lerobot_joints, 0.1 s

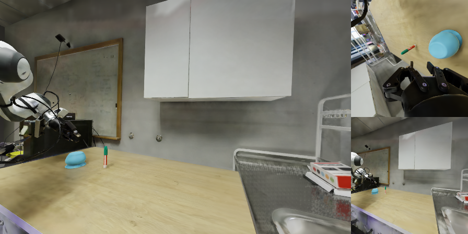R joints 40 27 11 -90 -51 84 66, 528 294 167, 30 -76 -58, 22 65 -73, 48. Camera 26 -526 325, 94 34 -1, 34 -94 3
{"j1.pos": 39.9, "j2.pos": 27.2, "j3.pos": 10.8, "j4.pos": -90.5, "j5.pos": -50.7, "j6.pos": 83.6, "j7.pos": 65.7, "grip.pos": 55}

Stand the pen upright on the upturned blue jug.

{"j1.pos": 35.6, "j2.pos": 13.7, "j3.pos": 9.6, "j4.pos": -108.1, "j5.pos": -51.0, "j6.pos": 96.5, "j7.pos": 78.3, "grip.pos": 55}
